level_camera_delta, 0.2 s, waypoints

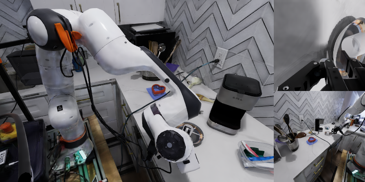R 208 546 376, 38 75 55, 42 -66 62, 21. Camera 572, -1 57 82, 100 2 0

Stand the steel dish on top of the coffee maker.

R501500500500500500479
